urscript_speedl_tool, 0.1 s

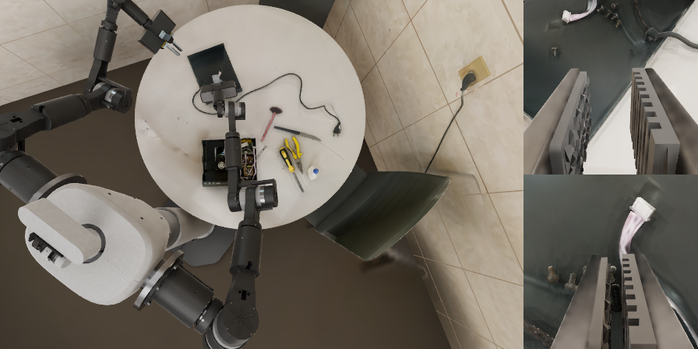R -192 1294 559, -14 72 68, 98 0 20, 4. L -345 1200 653, 61 71 -37, -52 1 -85, 15. Camera 1338, 0 99 12, 100 0 0

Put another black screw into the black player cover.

speedl(in_tool([-0.016, -0.005, 0.015, 0.00, 0.00, 0.00]), a=5) # right
rq_move(255) # right
speedl(in_tool([0.000, 0.000, 0.000, 0.00, 0.00, 0.00]), a=5) # left
rq_move(208) # left
